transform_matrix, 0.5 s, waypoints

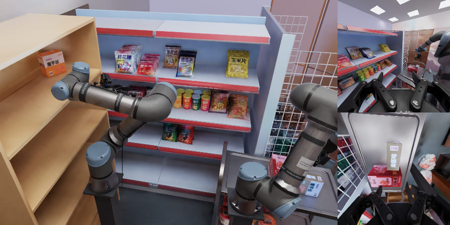R 335 -747 268, -1 46 -89, -100 5 3, 87. L 287 255 642, 55 -81 -19, -83 -56 0, 88. Camera -843 -132 1272, 83 14 -54, 17 -99 0
right matrix: -0.058 -0.998 -0.009 0.335 -0.888 0.048 0.458 -0.747 -0.457 0.034 -0.889 0.268; gripper: 0.087
left matrix: 0.107 -0.829 0.549 0.287 -0.162 -0.559 -0.813 0.255 0.981 -0.002 -0.194 0.642; gripper: 0.088

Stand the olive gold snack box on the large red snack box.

right matrix: -0.108 -0.994 -0.008 0.337 -0.994 0.108 -0.003 -0.799 0.004 0.008 -1.000 0.172; gripper: 0.088
left matrix: 0.107 -0.829 0.548 0.287 -0.163 -0.559 -0.813 0.255 0.981 -0.002 -0.195 0.642; gripper: 0.087
